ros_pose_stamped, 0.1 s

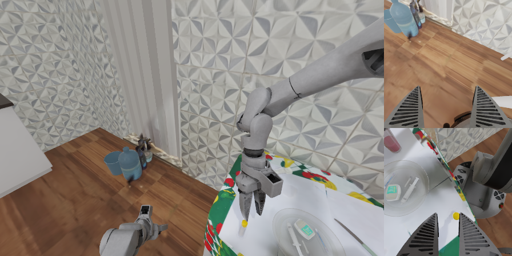R 349 -189 137, -26 -10 -96, -37 93 1, 48. L 442 218 -152, 51 -2 -86, -1 -100 2, 119. Base. Camera 47 23 692, 84 1 -54, 0 -100 0
right_pose: {position: {x: 0.3489, y: -0.1891, z: 0.1370}, orientation: {x: 0.188, y: -0.972, z: 0.023, w: 0.136}}
right_gripper: {position: 0.0483}
left_pose: {position: {x: 0.4419, y: 0.2178, z: -0.1518}, orientation: {x: 0.965, y: -0.002, z: 0.262, w: 0.011}}
left_gripper: {position: 0.1190}
base: {forward: 0.0000, left: 0.0000, turn_left: 0.000}

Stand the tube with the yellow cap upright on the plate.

right_pose: {position: {x: 0.3382, y: -0.1715, z: 0.1421}, orientation: {x: 0.216, y: -0.965, z: 0.032, w: 0.147}}
right_gripper: {position: 0.0498}
left_pose: {position: {x: 0.4417, y: 0.2178, z: -0.1518}, orientation: {x: 0.965, y: -0.002, z: 0.262, w: 0.011}}
base: {forward: 0.0000, left: 0.0000, turn_left: 0.001}
